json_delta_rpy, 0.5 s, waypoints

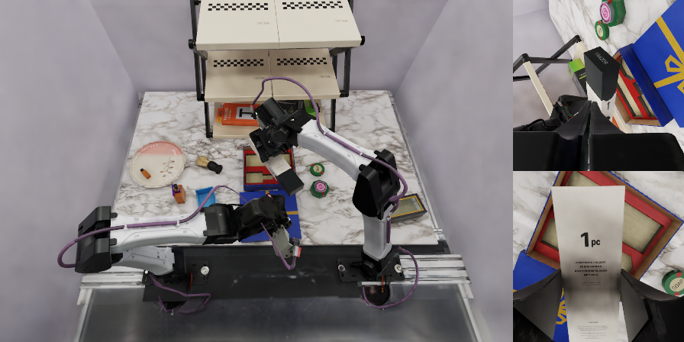R 353 3 137, 41 26 -87, 52 -85 0, 55. L 160 -23 188, 46 -70 -54, -28 46 -84, 0. Camera -179 54 929, 51 -1 -86, -1 -100 0

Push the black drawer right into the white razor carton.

{"right": {"position": {"x": 3.4, "y": 2.9, "z": 8.9}, "rotation": {"roll": 0.1, "pitch": -0.8, "yaw": -0.8}, "grip": 0.50}, "left": {"position": {"x": 36.8, "y": -66.7, "z": -26.3}, "rotation": {"roll": -3.4, "pitch": -2.6, "yaw": 2.2}}}
